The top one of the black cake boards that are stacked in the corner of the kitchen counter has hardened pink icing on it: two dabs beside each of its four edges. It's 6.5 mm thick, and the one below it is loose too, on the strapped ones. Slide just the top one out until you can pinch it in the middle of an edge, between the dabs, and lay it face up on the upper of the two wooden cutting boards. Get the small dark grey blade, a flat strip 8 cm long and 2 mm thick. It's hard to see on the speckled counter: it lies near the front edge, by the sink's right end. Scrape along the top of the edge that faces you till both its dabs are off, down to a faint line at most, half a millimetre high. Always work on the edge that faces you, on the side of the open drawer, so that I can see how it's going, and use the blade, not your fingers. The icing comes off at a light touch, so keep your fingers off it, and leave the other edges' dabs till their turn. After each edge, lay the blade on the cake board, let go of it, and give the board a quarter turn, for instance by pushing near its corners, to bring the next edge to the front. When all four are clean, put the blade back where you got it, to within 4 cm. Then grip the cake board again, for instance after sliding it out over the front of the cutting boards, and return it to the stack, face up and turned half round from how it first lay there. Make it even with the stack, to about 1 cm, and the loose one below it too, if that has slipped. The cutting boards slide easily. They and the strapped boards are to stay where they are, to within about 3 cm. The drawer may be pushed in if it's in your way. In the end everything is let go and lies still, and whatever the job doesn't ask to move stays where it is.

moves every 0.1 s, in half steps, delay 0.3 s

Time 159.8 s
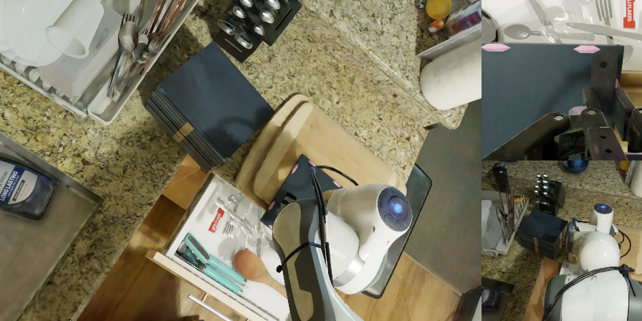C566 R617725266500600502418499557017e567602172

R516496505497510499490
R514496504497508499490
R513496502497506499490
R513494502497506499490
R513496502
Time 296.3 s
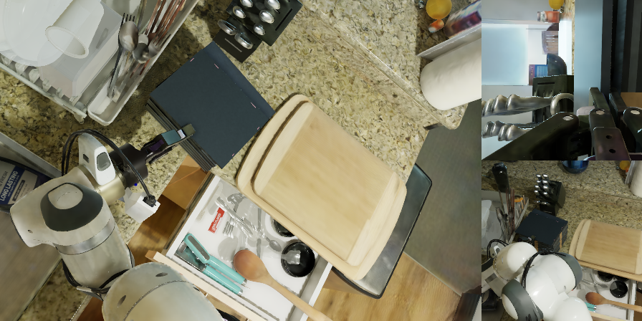C566 R555710307581508558496600493007e545619198

R498496507506506498493
R498496507506506498493
R500498506506506498493
R501502504504506499493
hold
hold
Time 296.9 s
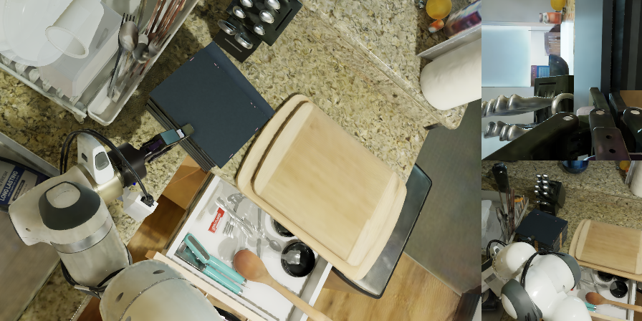C566 R555710308582506557496600494007e545620199

hold
hold
R501496497
R499496498
R499496498
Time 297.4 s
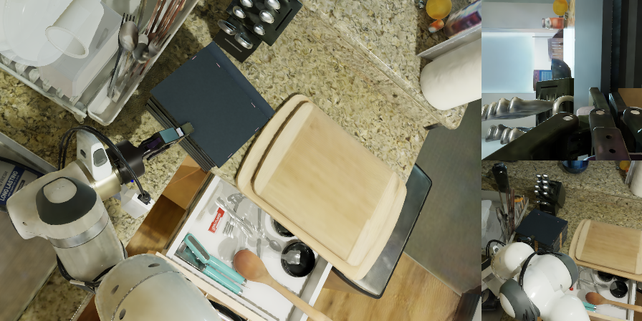C566 R555711308583505555497600496007e544622201

R499496498
R499496498
R503500495497498503514
R506504494494498506500
R508506493490498509515
R510512493487498512506
R498506494475496522527
R486500494465496530525
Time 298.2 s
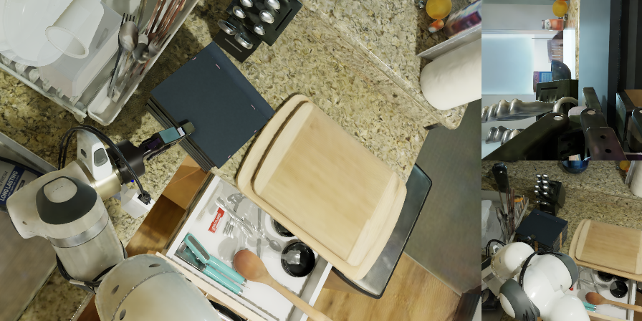C566 R555711308584506554496600496019e544621200

R486490496459496536537
R489482497458494540527
R499484504459492542529
R507488508459490542519
R512496513459486544518
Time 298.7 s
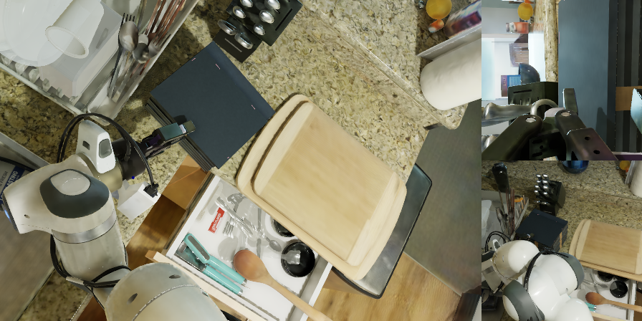C566 R554711307582525551482597482050e546617196

R514502519461484543508
R515506521464482545514
R515506521466480546506
R510508518468480546506
R507506517472482546500
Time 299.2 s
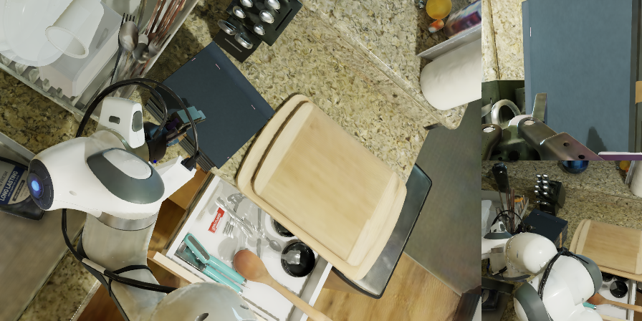C566 R556708309570557543458581460082e553610188

R503506516474482546500
R501506516474484546500
R503506518478484543500
R505506522479486540500
R503510524483486534500
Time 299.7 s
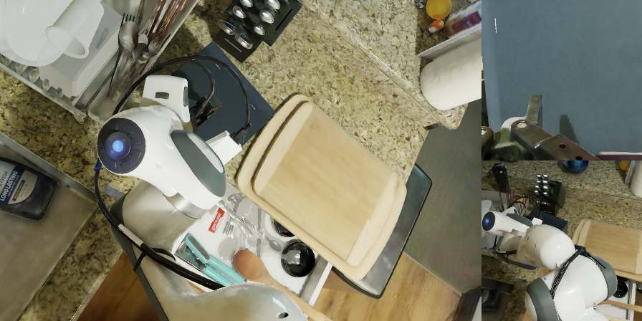C566 R558709311543584532439554441088e560608185

R501512523491488524500
R500512521496492514500
R497510518498494507500
R494508514499494504500
R498506513499494504500
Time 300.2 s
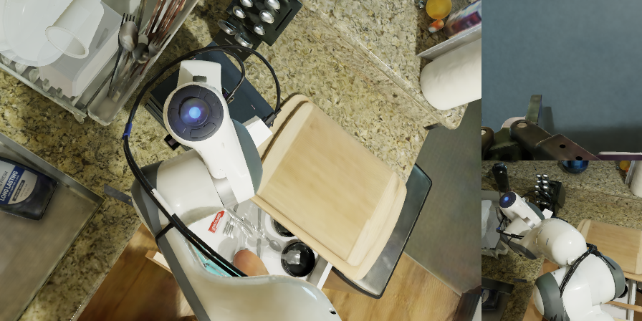C566 R559709312526593525434536434088e564609186

R501504510501494502500
R503504510
R504504507
R502502506
hold
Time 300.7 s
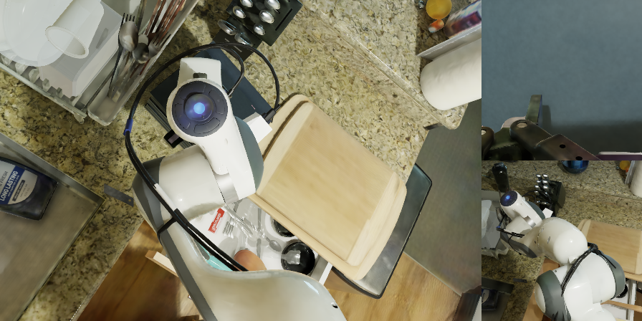C566 R559710313524594524434534433088e565609187

hold
hold
hold
hold
hold
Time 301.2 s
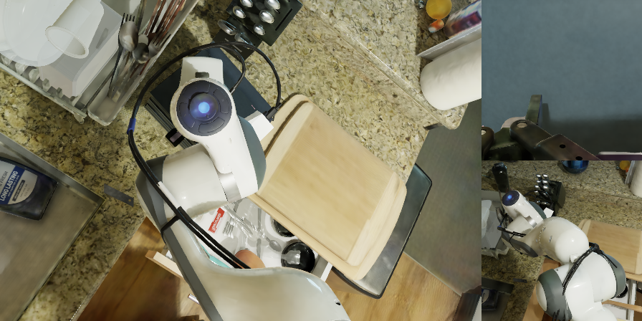C566 R559710314523594525435534432088e566610187

hold
R502498499500500500460
R502498499500500500460
R502500499500500500460
R502500499500502500460
R504500499500502500463
R504500499500502500474
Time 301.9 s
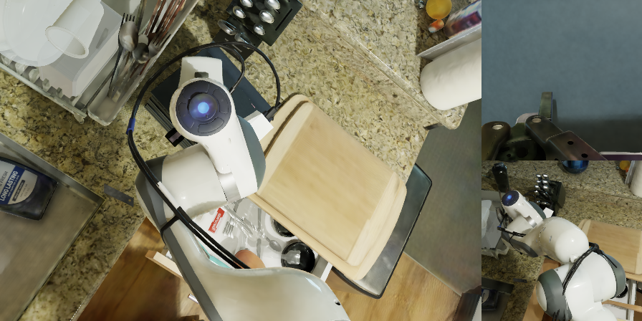C566 R558710314523594525435534432070e566610187

R504500499500502500483
R502500499500502500493
hold
hold
hold
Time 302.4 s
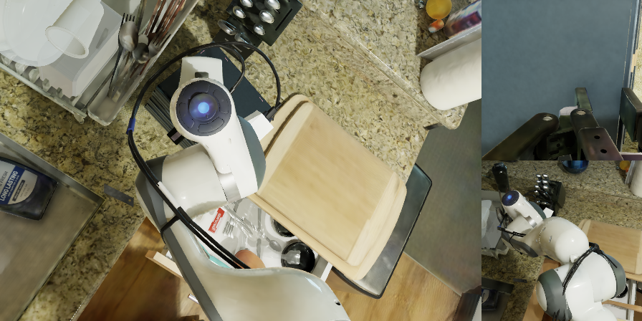C566 R559710314523594525435534432028e566610187

hold
hold
hold
hold
hold
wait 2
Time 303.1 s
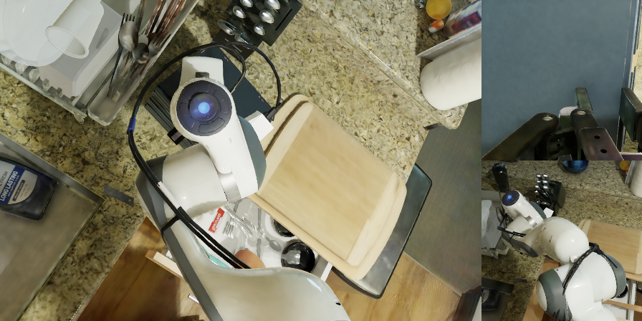C566 R559710314523594525435534433028e566610187

hold
R499484498
R497468497
R503444489499498498511
R509426476497498499511
R522408457496498499533
R537396443496498501525
R546388431496498501540
R549390422496496501539
R531426432494496500529
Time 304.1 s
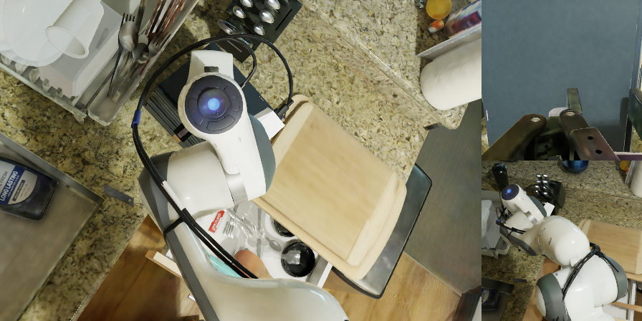C566 R561700314524593527434536434045e565607183

R513462446494496500520
R498494461494496500510
R491512471494494502500
R492516475494494502500
R492512480495496504500
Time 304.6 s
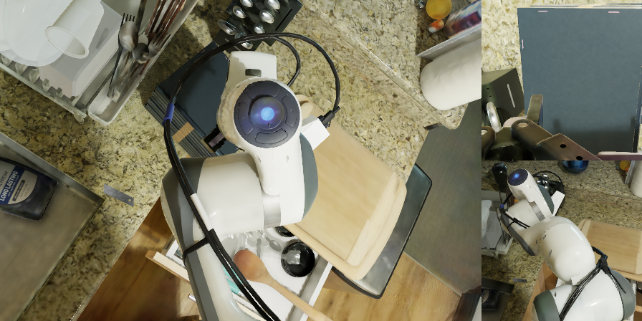C566 R569682307525593527434537435088e561602172

R493506483
R496500489
R498496494
R499496496
R500498500
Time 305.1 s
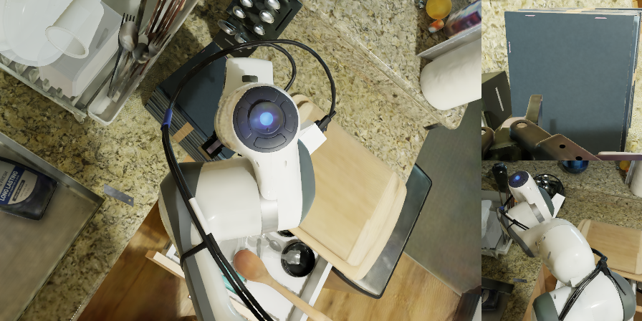C566 R568685304523594525434534433088e561601170

hold
hold
hold
hold
hold
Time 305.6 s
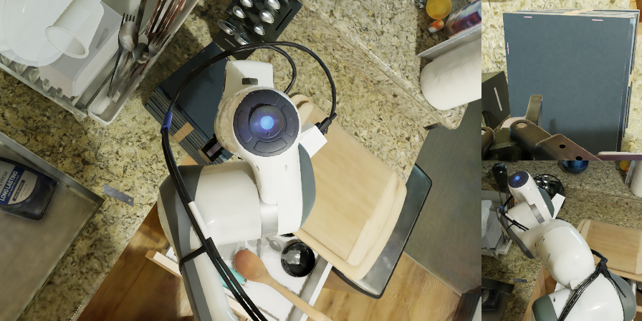C566 R568684303523594525435534432088e560601169

hold
hold
hold
hold
hold
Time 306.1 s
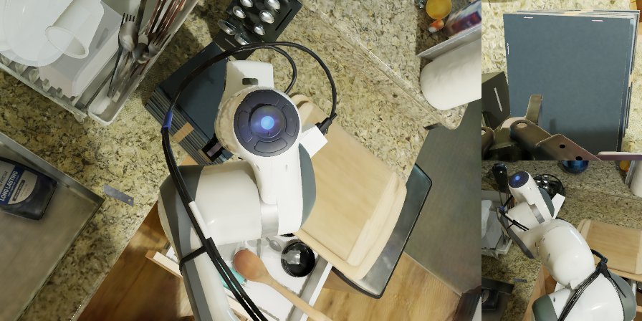C566 R568684303523594525435534432088e560601169

hold
hold
hold
hold
hold
